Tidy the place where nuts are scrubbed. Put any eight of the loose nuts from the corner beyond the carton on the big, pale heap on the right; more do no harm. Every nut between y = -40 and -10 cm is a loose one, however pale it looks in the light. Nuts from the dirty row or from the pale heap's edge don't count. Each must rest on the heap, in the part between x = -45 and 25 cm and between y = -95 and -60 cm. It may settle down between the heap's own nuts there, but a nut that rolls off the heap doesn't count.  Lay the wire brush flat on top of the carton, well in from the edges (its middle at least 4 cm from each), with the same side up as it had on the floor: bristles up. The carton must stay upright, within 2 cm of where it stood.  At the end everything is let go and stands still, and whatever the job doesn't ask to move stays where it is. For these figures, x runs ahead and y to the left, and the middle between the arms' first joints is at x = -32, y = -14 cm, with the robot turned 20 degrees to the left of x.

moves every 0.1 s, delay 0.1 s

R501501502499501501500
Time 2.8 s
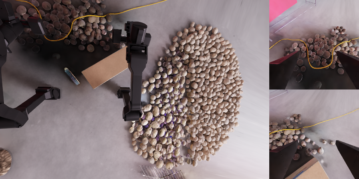C603 R527650324501568573600499500087 L413648326501566575600500499086

R505505506496504502500
R510509512493508505500
R516515518490513507500
R521522523487516509500
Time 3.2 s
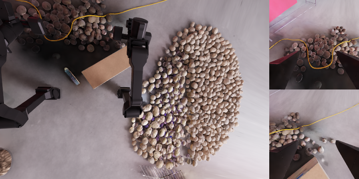C603 R529653328502573568600503493086 L413648326501566575600500499086

R525528525485519510500
R528533525483522510500
R531539524482524510500
R533543521482524509500
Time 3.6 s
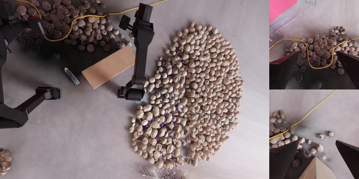C603 R539665337509587548593510465086 L413648326501566575600500499086

R534546518483525509500
R532546513484524508500
R529545509485523506500
R526542505486520504500
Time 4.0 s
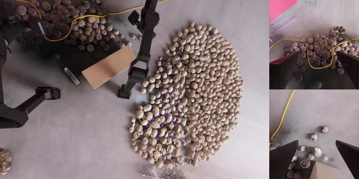C603 R552683343510597522575507434086 L413648326501566575600500499086

R521535502489517503500
R516526500492513503500
R510516500495508502500
R504506501498503500500
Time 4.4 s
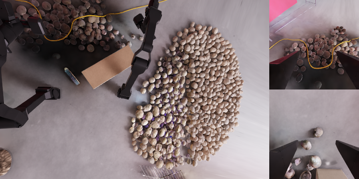C603 R559697344509599505559498419086 L413648326501566575600500499086

hold
hold
hold
hold
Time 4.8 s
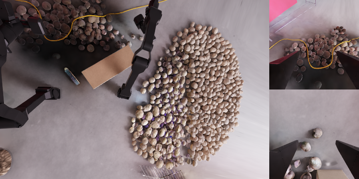C603 R560698344509599503558497418086 L413648326501566575600500499086

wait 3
R501510501
R506533502
R508551501
R506545500
R502522500
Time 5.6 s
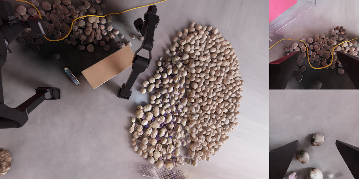C603 R562711344510599504557498418086 L413648326501566575600500499086

R500504501
hold
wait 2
R500500500500500501460
R500500499500500500460
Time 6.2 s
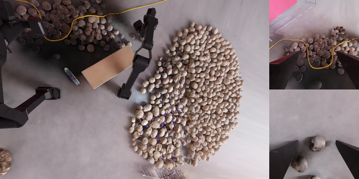C603 R563714344510599504557497418079 L413648326501566575600500499086

R500499500500500500460
R500500499500500500461
R501500500500500500479
R500500500500500500482
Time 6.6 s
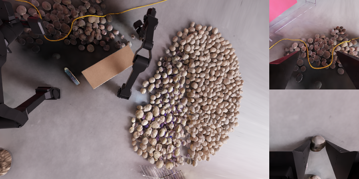C603 R562714344509599504557498418030 L413648326501566575600500499086

R499499501500500500483
R500500500500500500483
R501501500500500500483
R503491494
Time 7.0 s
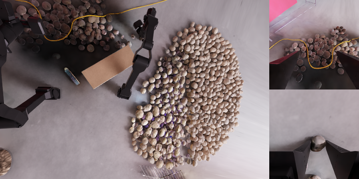C603 R562714344509599504557498418029 L413648326501566575600500499086

R506479489500501500490
R512471475500503501490
R516468464500504501490
R517468459501503500490
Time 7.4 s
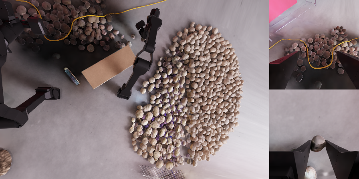C603 R566705338509600503555498416029 L413648326501566575600500499086

R516469458501503500490
R515469457501503500490
R515469456502503500490
R514469456503504499490
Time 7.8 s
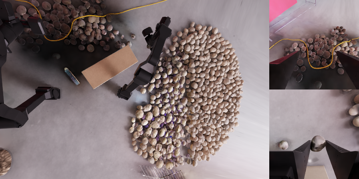C603 R572692321509599505551500414029 L413648326501566575600500499086

R513470456503504499490
R513470456503505498490
R512470456503505498490
R512470456504506497490
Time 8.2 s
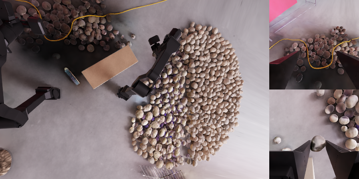C603 R578679304511599509545503411029 L413648326501566575600500499086

R512470455504507497490
R512470455505508495490
R511470455505509495490
R511470456504510494490
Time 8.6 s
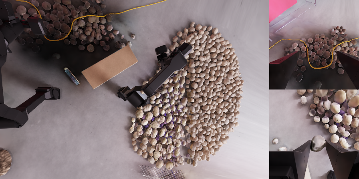C603 R583667286518597514536507407029 L413648326501566575600500499086

R511470455503511494490
R511469455503512493490
R511469455503513493490
R509473460502512494490
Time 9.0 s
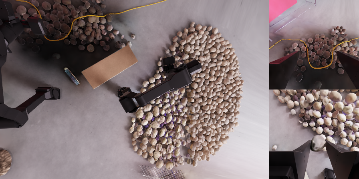C603 R588655268529595515521509403029 L413648326501566575600500499086

R508477466502511495490
R505487482501506497490
R502496494
hold
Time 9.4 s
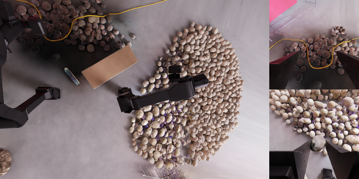C603 R591648258536592513510510401029 L413648326501566575600500499086

hold
hold
R504506487499506502490
R510517462498517505490
R509520454498520506490
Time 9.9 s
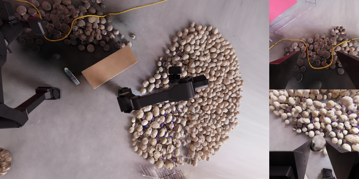C603 R592649254535593511505510401029 L413648326501566575600500499086

R504511474499511504490
R501502494
hold
hold
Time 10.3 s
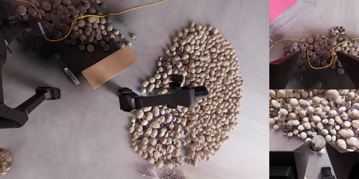C603 R593653245532595505491508401029 L413648326501566575600500499086

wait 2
R502504498501503501490
R509513492502510503490
R518527483504520506490
R524541473505530510490
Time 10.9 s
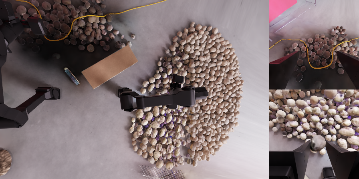C603 R596657243529596504481510402029 L413648326501566575600500499086

R524552466506536512490
R520560459506540512490
R513564455506543512490
R505565456506542512490
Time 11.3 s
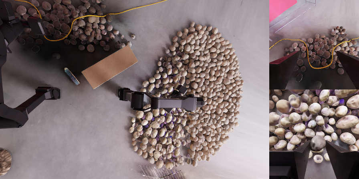C603 R604678229514599500435509425029 L413648326501566575600500499086

R498560459505539511490
R493552465504534509490
R491540474502527507490
R493525485501516505490
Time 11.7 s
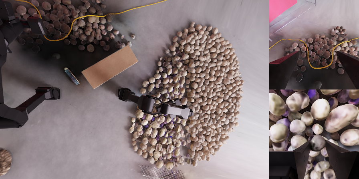C603 R603700213500600501405500468029 L413648326501566575600500499086

R498510494501507502490
hold
hold
hold
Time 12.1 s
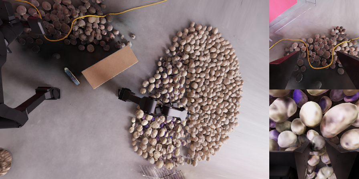C603 R602705210497600502403497478029 L413648326501566575600500499086

hold
R500500501500500500526
R500499501500500500526
R500500500500500500521
hold
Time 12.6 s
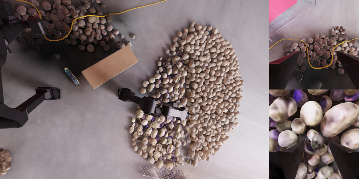C603 R602705210497600502403497478055 L413648326501566575600500499086

hold
hold
hold
hold
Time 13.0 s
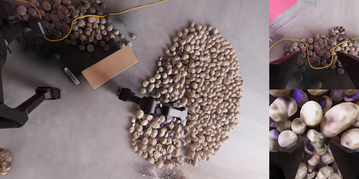C603 R602705210497600502403497478054 L413648326501566575600500499086

R500492502
R500484504500498500500
R500475512499495498500
R498471519499492498500
R498474521499491498500
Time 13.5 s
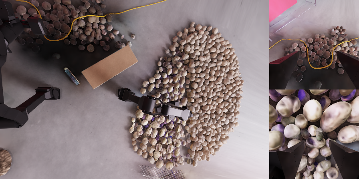C603 R602698214497600502403498474054 L413648326501566575600500499086

R498479519499492497500
R499490511500496498500
R499497504
hold
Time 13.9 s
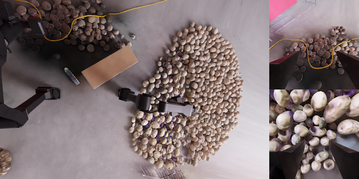C603 R602691220500600501406501466054 L413648326501566575600500499086

hold
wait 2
R501500502500498500500
R505500509499493500500
R510499519499485501500
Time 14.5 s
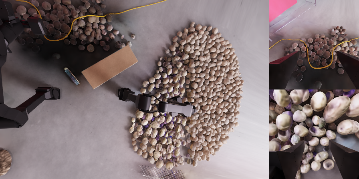C603 R602691220500600501407501464054 L413648326501566575600500499086

R515498530500478501500
R518498540500471500500
R518498550500465500500
R516498561499459500500
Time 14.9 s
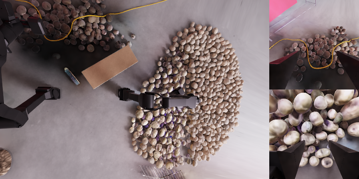C603 R608690233499600501424500435054 L413648326501566575600500499086

R513499570499455500500
R508499578499452500500
R500500585499448501500
R490501590499446501500
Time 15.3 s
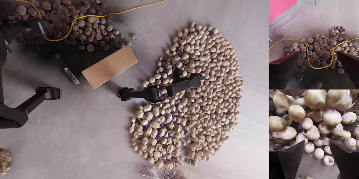C603 R612690262498600500477500403054 L413648326501566575600500499086

R479503593499445500500
R468503593500445500500
R458504590500445501500
R448505585499445501500
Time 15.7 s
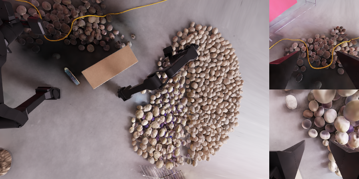C603 R602691299498600499552500414054 L413648326501566575600500499086

R440507578499447500500
R435506570500450500500
R433507560500453500500
R433506550499457500500
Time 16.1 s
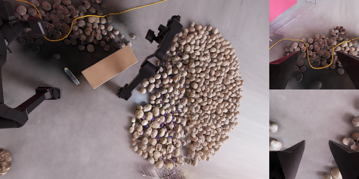C603 R577694328498600497596501471054 L413648326501566575600500499086

R436507540499462500500
R443506531500468500500
R453505522500474500500
R465504515500481500500
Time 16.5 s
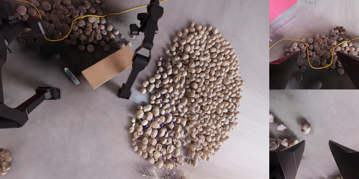C603 R553697343498600496598502521054 L413648326501566575600500499086

R480502508500489500500
R493501503500496500500
hold
hold
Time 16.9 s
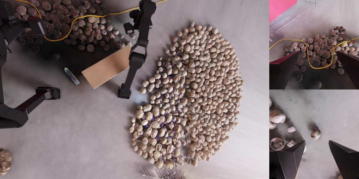C603 R546697345499600495594503534054 L413648326501566575600500499086

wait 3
R500509501500505500500
R500531502500515500500
R499549500500523500500
R498543498500520500500
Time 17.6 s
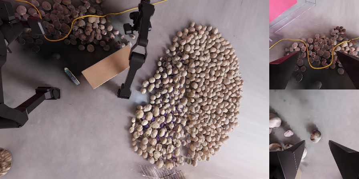C603 R546705346499600495598502522054 L413648326501566575600500499086

R498520498500510500500
R500503500
R500499500
hold
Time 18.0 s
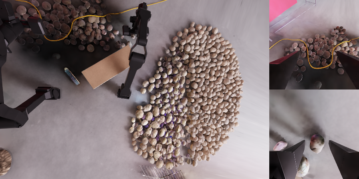C603 R546713345499600495600502508054 L413648326501566575600500499086

hold
hold
R500500500500500500460
R500500500500500500460
R500500500500500500471
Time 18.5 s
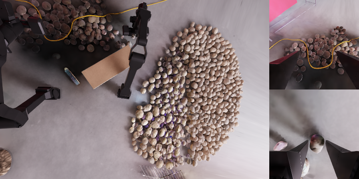C603 R546713345498600495600502508033 L413648326501566575600500499086

R500500500500500500483
R500500500500500500484
R500500500500500500484
R503490494
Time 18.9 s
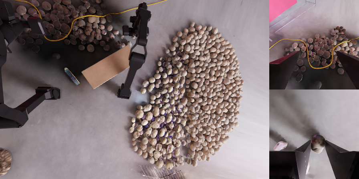C603 R546713345498600495600502508027 L413648326501566575600500499086

R507480489500502500490
R515471477500506500490
R521467467500509500490
R523467460501510500490
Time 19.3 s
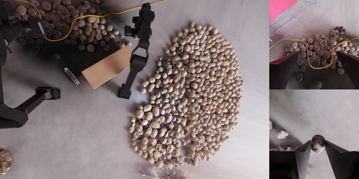C603 R549705339498600495600502504027 L413648326501566575600500499086

R522468460502511500490
R522469459503512499490
R521469460503512499490
R521469459504513498490
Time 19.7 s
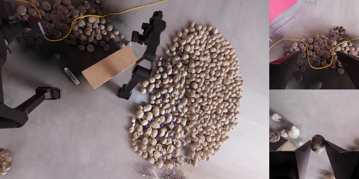C603 R559691323499600499599501488027 L413648326501566575600500499086

R521469459504514498490
R521469458505514497490
R521469459506515497490
R521470458507516496490
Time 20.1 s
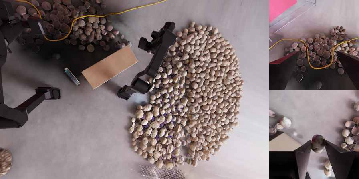C603 R567679307503600505595499470027 L413648326501566575600500499086

R520470459507516496490
R520471459507517495490
R519471460507517495490
R518471461506517494490
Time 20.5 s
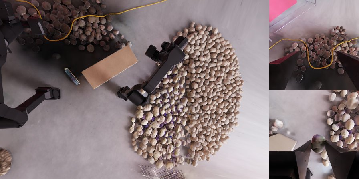C603 R575667291512598513586497448027 L413648326501566575600500499086

R518472461506517494490
R515475467505515495490
R513478471504513496490
R507488485502507498490
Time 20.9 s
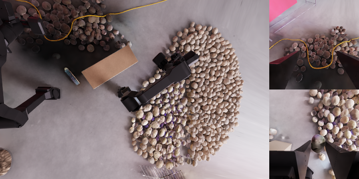C603 R582656277522596517572496430027 L413648326501566575600500499086

R502496495
hold
hold
hold
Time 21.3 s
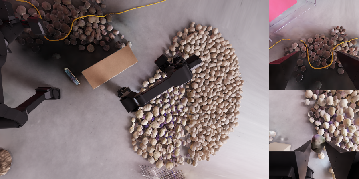C603 R583654275524595517569496428027 L413648326501566575600500499086

hold
R504502498500502500490
R514507492499508502490
R528515484499517504490
R540522473499525506490
R548529460500531508490
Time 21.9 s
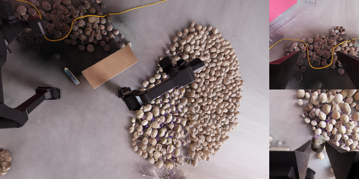C603 R591658271523597513557498418027 L413648326501566575600500499086

R550536447500535509490
R549541435501539509490
R542545424501541510490
R532548416502542510490
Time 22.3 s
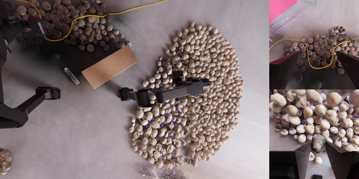C603 R610673248514599503509501400027 L413648326501566575600500499086

R521550414502541509490
R510548416502538508490
R500545424503534508490
R493538437503528507490
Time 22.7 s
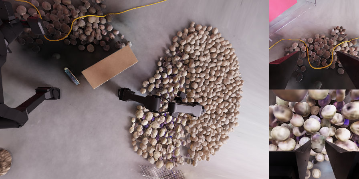C603 R617693215502600500455501411027 L413648326501566575600500499086

R492528453502521504490
R494517472501513502490
R498507490500505501490
hold
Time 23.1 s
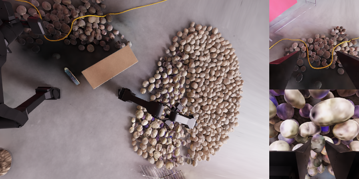C603 R615703198496600502433499425027 L413648326501566575600500499086

hold
hold
hold
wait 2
R500500500500500500540
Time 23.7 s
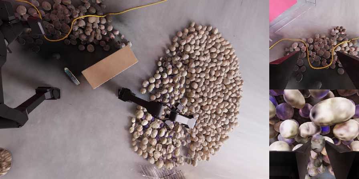C603 R615703198496600502433499425027 L413648326501566575600500499086

R500500500500500500540
R500500500500500500537
R500500500500500500516
hold
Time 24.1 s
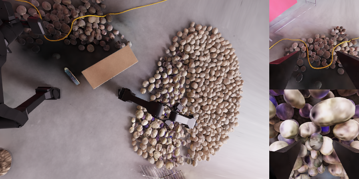C603 R615703198496600502433499425071 L413648326501566575600500499086

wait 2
R499492502
R499484504
R499475511500504499500
R496471518500509498500
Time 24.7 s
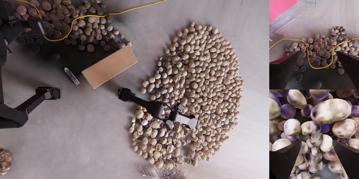C603 R615699199496600502433499426071 L413648326501566575600500499086

R495474520499510497500
R495480519499508497500
R497490511500504498500
R498497504
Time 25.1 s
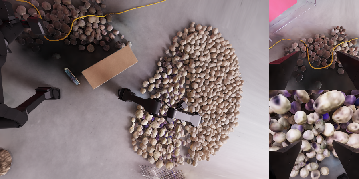C603 R613689206500600501424500434071 L413648326501566575600500499086

R499500500
hold
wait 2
R501500503
R504500510500497500500
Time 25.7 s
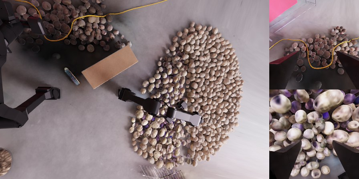C603 R613689207500600501424501435071 L413648326501566575600500499086

R507501520500494501500
R509502531500492500500
R510503542500490500500
R509503551500488501500
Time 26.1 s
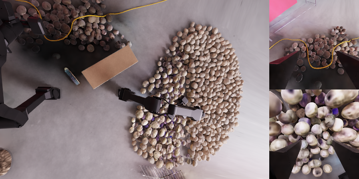C603 R616689216500600501430501428071 L413648326501566575600500499086

R508502560500485501500
R504503567500484500500
R498504573500482500500
R492505578500481501500
